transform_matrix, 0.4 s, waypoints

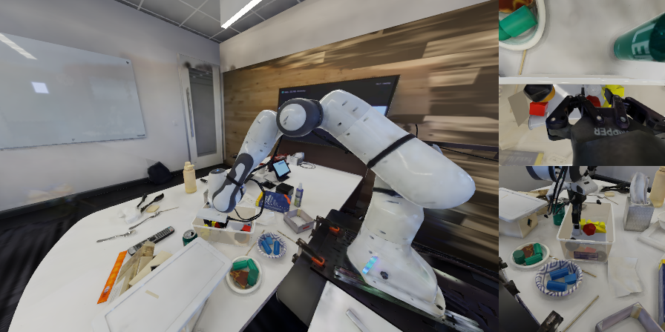R 609 207 58, 5 4 -100, 82 57 7, 52. Camera 81 547 649, 63 -70 -34, -74 -68 3
matrix: -0.570 0.820 0.054 0.609 0.822 0.568 0.044 0.207 0.005 0.070 -0.998 0.058; gripper: 0.052

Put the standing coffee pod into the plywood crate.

matrix: -0.570 0.819 0.060 0.609 0.822 0.569 0.041 0.209 0.000 0.073 -0.997 0.039; gripper: 0.053
